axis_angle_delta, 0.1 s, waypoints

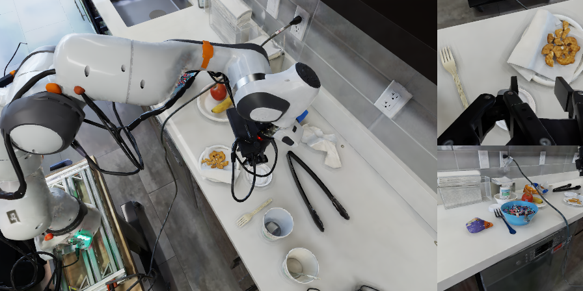R 567 -152 170, -30 11 -95, 23 97 4, 46. Camera 313 -444 880, 25 44 -86, 87 -49 0

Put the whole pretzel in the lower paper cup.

position: 0.9 8.1 -7.2; rotation: 0.17 0.74 -0.65 16.2; gripper: 4.6
